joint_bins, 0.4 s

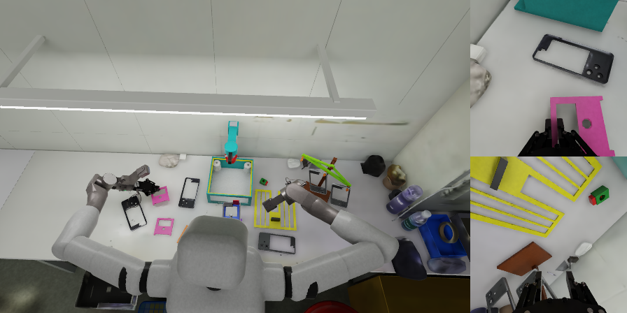R joints 91 71 -101 -121 -29 26 74, 437 -318 154, 47 -23 -86, 81 51 30, 37. L joints -57 67 79 -63 -44 -7 -63, 475 357 52, 26 -67 -70, -94 -35 -1, 8. Camera -126 -46 1235, 57 1 -82, 3 -100 1

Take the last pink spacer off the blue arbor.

139 112 126 132 179 153 118 135 136 114 130 156 127 110 127 0
